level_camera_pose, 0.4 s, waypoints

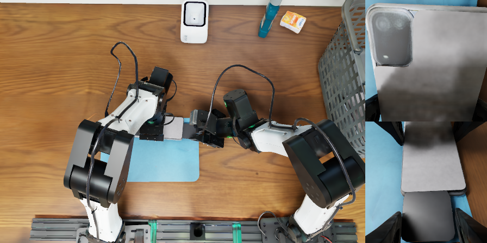R 32 892 257, -79 60 10, 11 -3 99, 46. L -87 903 277, -2 100 -1, 7 1 100, 75. Camera 919, 0 95 31, 100 0 0
R508723314421560510511497599046 L478726319498600499507501600075

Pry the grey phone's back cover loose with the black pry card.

R510723313422561510512499599033 L479726319500600498509502600062
